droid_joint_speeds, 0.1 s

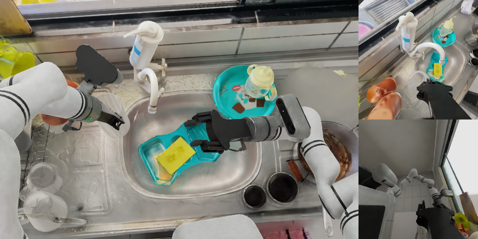R joints 39 113 -95 -33 -31 -105 71, 290 13 332, -14 86 50, 98 18 -3, 38. L joints 58 51 50 92 -9 35 -121, 390 190 188, 21 -21 -96, -72 -70 0, 5. Camera 107 58 928, 34 -3 -94, -8 -100 0

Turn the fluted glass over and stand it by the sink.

[0.11, -0.05, 0.02, 0.13, -0.01, -0.09, -0.05, 0.39, 0.21, 0.12, -0.16, -0.33, 0.19, 0.10, -0.14, 1.00]
